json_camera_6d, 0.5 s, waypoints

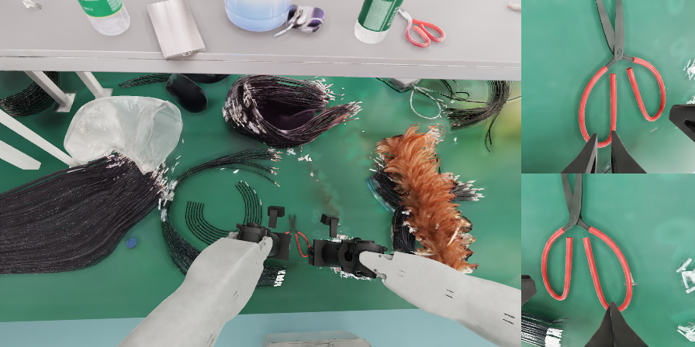R 148 233 698, -41 22 89, 91 19 37, 0. L 64 217 696, 41 32 86, 90 2 -43, 11. Base. Camera 758, 4 -41 -91
{"right": {"position": [0.148, 0.233, 0.698], "rotation": [0.092, -0.956, 0.277, 0.908, 0.194, 0.371], "gripper": 0.000}, "left": {"position": [0.064, 0.217, 0.696], "rotation": [0.155, -0.947, 0.280, 0.901, 0.019, -0.434], "gripper": 0.011}, "base": [0.000, 0.000, 0.000]}

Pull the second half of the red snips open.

{"right": {"position": [0.147, 0.240, 0.698], "rotation": [0.117, -0.951, 0.285, 0.895, 0.225, 0.386], "gripper": 0.000}, "left": {"position": [0.066, 0.217, 0.701], "rotation": [0.156, -0.946, 0.286, 0.906, 0.022, -0.422], "gripper": 0.000}, "base": [0.000, 0.000, 0.000]}
